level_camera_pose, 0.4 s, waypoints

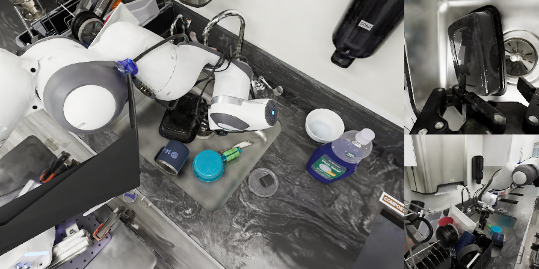R -13 843 477, -57 74 35, 63 67 -39, 88. Camera 773, 0 89 45, 100 1 0
R497711369443574535563567461088

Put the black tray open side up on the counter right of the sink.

R493724371435564540555577466088
